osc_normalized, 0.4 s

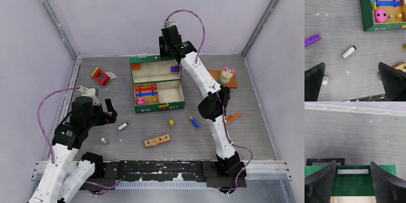R 552 -53 243, 81 7 -58, 9 -100 0, 56. L 204 242 217, 76 -17 -63, -1 -97 24, 87. Camera -159 17 955, 50 2 -87, 0 -100 -2

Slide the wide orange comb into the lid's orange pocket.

[-0.251, 0.011, 0.114, 0.020, 0.038, 0.015, -0.30, 0.000, 0.000, 0.000, 0.000, 0.000, 0.000, -1.00]
